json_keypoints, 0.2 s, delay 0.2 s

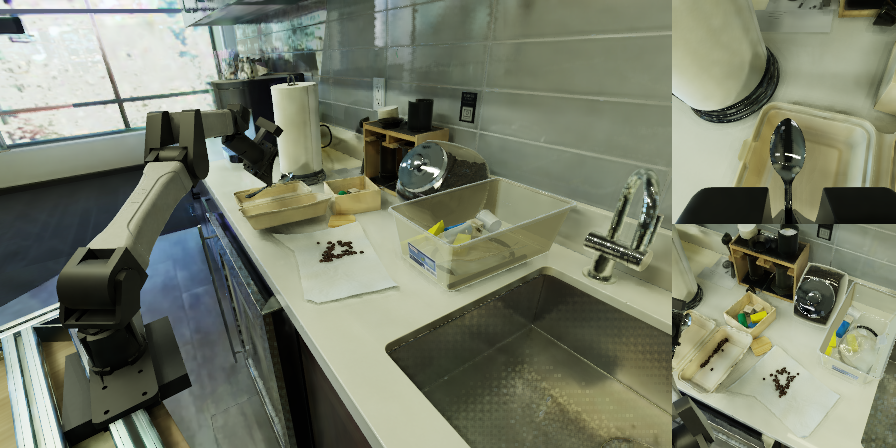R 436 485 69, 68 21 -70, 13 -98 -16, 5. Camera 73 -462 418, 47 76 -45, 83 -56 -6
{"arm": {"points": [354.0, 459.6, 152.4, 434.4, 497.1, 70.6, 437.7, 472.4, 66.4]}}

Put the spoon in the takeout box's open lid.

{"arm": {"points": [350.1, 459.8, 125.6, 427.7, 491.9, 39.3, 430.2, 472.2, 36.6]}}
